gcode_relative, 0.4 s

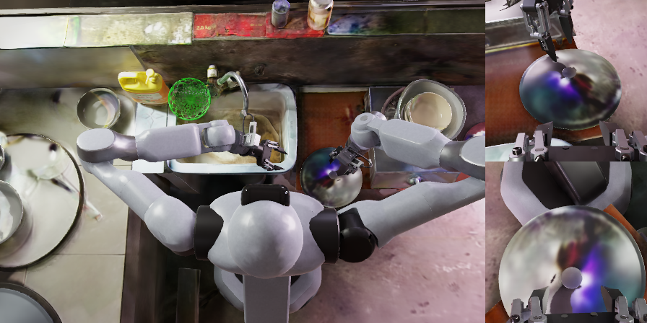R 247 -255 77, -19 16 -97, 64 77 0, 60. L 262 -61 130, -13 -69 -71, -98 18 0, 54. Camera -28 -6 1487, 21 7 -98, 1 -100 -6

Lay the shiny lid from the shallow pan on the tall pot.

T1 G91 G1 X0.7 Y-0.3 Z0.7 A0.0 B-0.1 C0.0 S59.8
T2 G91 G1 X1.0 Y7.1 Z2.0 A0.2 B0.0 C0.0 S54.8
